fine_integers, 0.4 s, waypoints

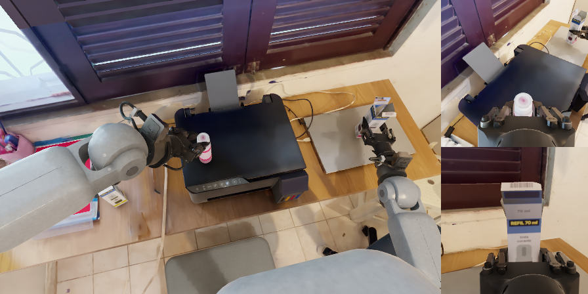R 504 -629 131, 92 -29 -25, -29 -96 2, 50. L 456 -17 330, 38 -57 -73, -84 -54 -1, 33. Camera 118 13 985, 42 -10 -90, -22 -97 0
50371,-62851,13051,23153,-3317,17890,5018,45600,-1731,33003,23198,-12656,9226,3292

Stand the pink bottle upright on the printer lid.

50412,-63237,10459,23214,-3604,17877,4724,45754,-1516,31401,23439,-12523,9033,2196
